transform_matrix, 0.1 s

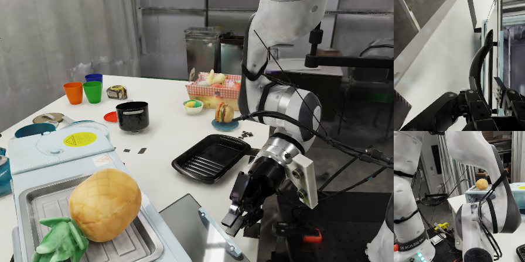R 331 -28 68, 55 76 -33, 29 20 94, 27. Camera 374 464 520, 4 -89 -45, -100 -5 0
matrix: -0.782 0.287 0.554 0.331 0.614 0.200 0.763 -0.028 0.109 0.937 -0.333 0.068; gripper: 0.027

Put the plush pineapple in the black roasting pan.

matrix: -0.754 0.413 0.510 0.329 0.635 0.264 0.726 -0.030 0.165 0.872 -0.462 0.124; gripper: 0.068
